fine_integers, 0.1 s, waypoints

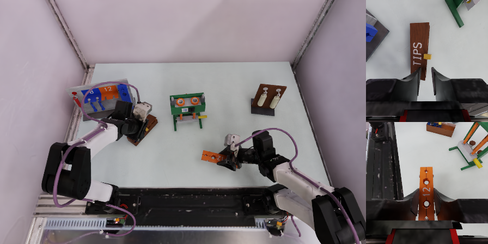R 173 -120 78, 22 89 -40, 97 -23 1, 38. L 296 223 59, 48 -29 -83, -52 -85 0, 28. Camera -179 16 960, 51 2 -86, 1 -100 -1
17271,-11973,7764,-17091,-13558,-11290,3783,29632,22267,5876,27539,-7806,8401,2838

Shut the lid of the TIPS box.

17291,-11957,7790,-17131,-13505,-11338,0,29717,21995,4849,27608,-7562,8487,2798
